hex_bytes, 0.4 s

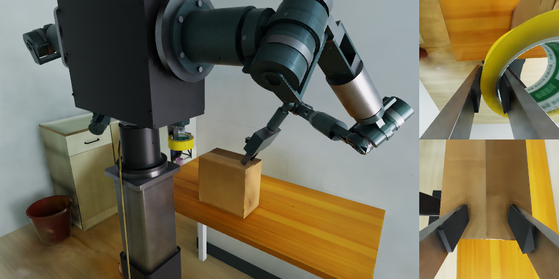R 154 449 1001, -40 86 30, 60 0 80, 50. L -154 393 1093, -1 100 -1, 79 0 -61, 18. Base. Camera 685, 0 34 94, 100 0 0

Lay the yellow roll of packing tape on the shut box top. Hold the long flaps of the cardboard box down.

8008008008008008005E796BA098807E77EB801FFF800800800
